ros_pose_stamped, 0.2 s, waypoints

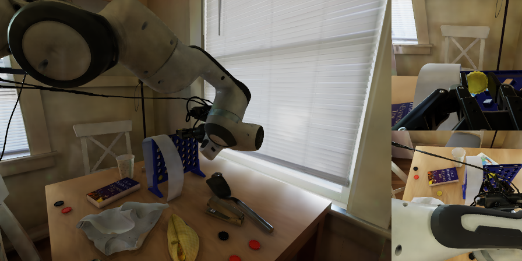R 694 73 274, 0 99 -10, 100 0 -1, 31. Camera 181 -517 461, 69 69 -23, 70 -71 -1
pose: {position: {x: 0.6937, y: 0.0726, z: 0.2740}, orientation: {x: -0.529, y: -0.522, z: -0.472, w: 0.475}}
gripper: {position: 0.0307}

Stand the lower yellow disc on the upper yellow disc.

pose: {position: {x: 0.6974, y: 0.1211, z: 0.2761}, orientation: {x: -0.534, y: -0.520, z: -0.476, w: 0.466}}
gripper: {position: 0.0004}
